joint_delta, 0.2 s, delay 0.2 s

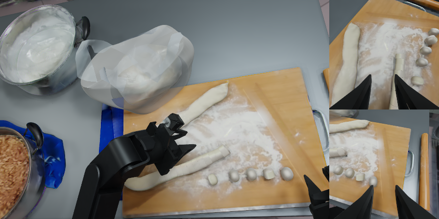R joints -35 33 53 -108 -42 -24 52, 480 -89 120, 68 41 -62, 52 -86 0, 34. L joints 28 -25 -12 86 43 -34 -69, 516 182 103, 48 -52 -71, -72 -69 1, 36. Camera 358 17 747, 31 33 -89, 23 -94 -27

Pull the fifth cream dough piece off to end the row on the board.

done
